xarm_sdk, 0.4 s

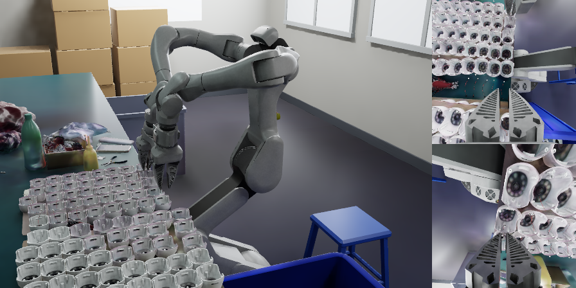R 187 -196 62, 8 -41 -91, 98 20 0, 13. L 198 187 146, 1 -25 -97, -100 -7 1, 24. Base. Camera 546 1663 847, -32 -88 -34, -94 34 0
right.set_servo_cartesian([187.0, -195.9, 62.0, 179.9, 24.4, 101.4])
right.set_gripper_position(89)
left.set_servo_cartesian([197.6, 186.5, 145.5, 179.7, -14.3, -86.0])
left.set_gripper_position(169)
base.move(0.0, 0.0, 0.0)

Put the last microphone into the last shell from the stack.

right.set_servo_cartesian([183.9, -199.3, 82.1, 180.1, 24.1, 101.4])
right.set_gripper_position(97)
left.set_servo_cartesian([197.4, 186.6, 145.4, 179.7, -14.3, -85.9])
left.set_gripper_position(172)
